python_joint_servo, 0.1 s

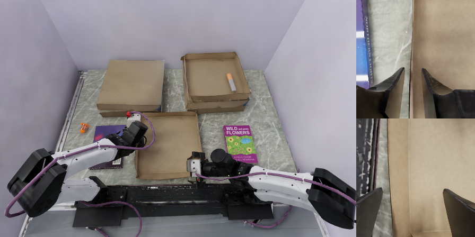R joints 57 55 6 17 -21 -31, 104 -65 43, 13 85 -50, 96 2 27, 87. L joints -39 74 31 -14 -25 -34, 243 175 41, 64 2 -77, 3 -100 1, 24. Camera -122 7 858, 51 -3 -86, -2 -100 2
right.servo_j([0.992, 0.962, 0.101, 0.288, -0.370, -0.546])
right.gripper.move(0.087)
left.servo_j([-0.686, 1.300, 0.542, -0.253, -0.435, -0.593])
left.gripper.move(0.024)

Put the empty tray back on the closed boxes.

right.servo_j([1.002, 0.960, 0.096, 0.294, -0.365, -0.545])
right.gripper.move(0.088)
left.gripper.move(0.025)
